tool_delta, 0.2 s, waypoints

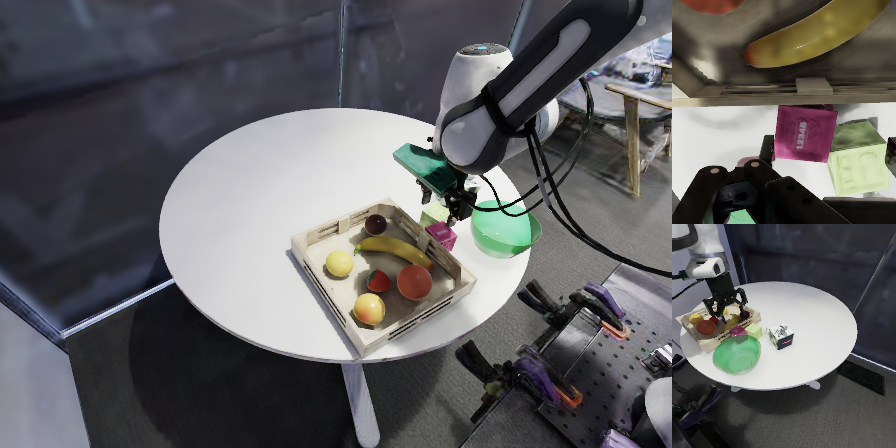R 235 509 549, 4 100 2, -49 0 87, 80. Camera 613, 1 70 71, 100 -2 0

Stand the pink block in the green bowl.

R495488488500504500499
